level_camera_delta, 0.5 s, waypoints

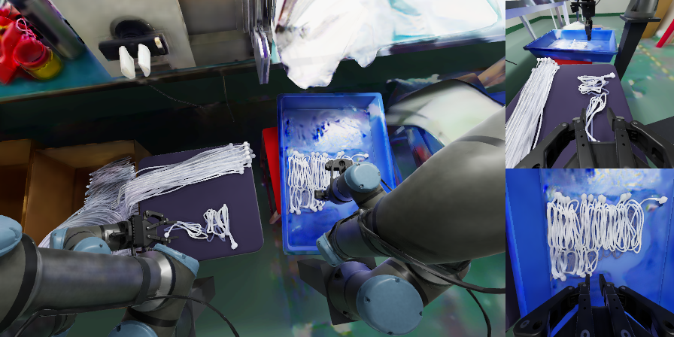R 266 940 157, 0 100 1, 100 0 0, 22. L -257 899 47, 73 67 14, 19 -1 -98, 45. Camera 752, 0 96 27, 100 0 0

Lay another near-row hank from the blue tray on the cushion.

R499576515500500500501 L500500500500500500501
